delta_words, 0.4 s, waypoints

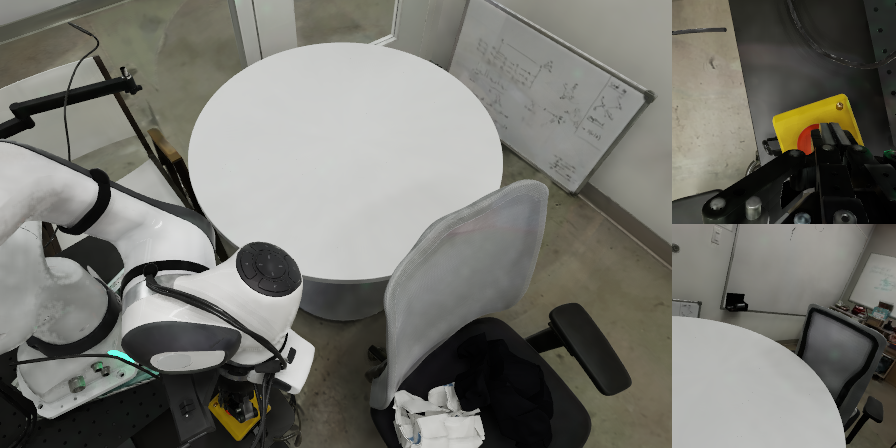R -167 706 127, -30 93 -20, -47 4 88, 0. Camera 937, 0 85 53, 100 0 0

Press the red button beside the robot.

R right 20 up 86 away 48 tipaway 0 open 51
